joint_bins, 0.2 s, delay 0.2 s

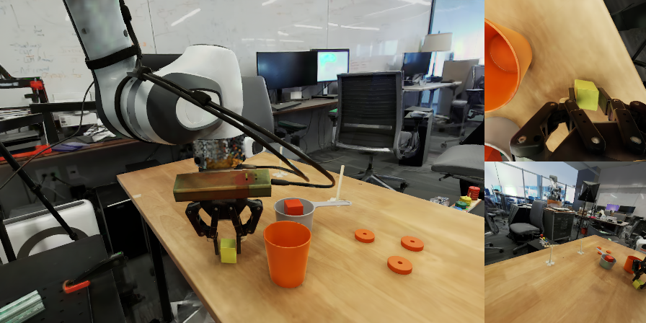R joints -23 12 22 -155 -17 165 -41, 399 25 26, 0 0 -100, -84 54 0, 38. Camera 207 -354 326, 50 81 -30, 84 -54 -6

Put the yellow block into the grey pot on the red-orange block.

120 116 141 129 147 117 114 0
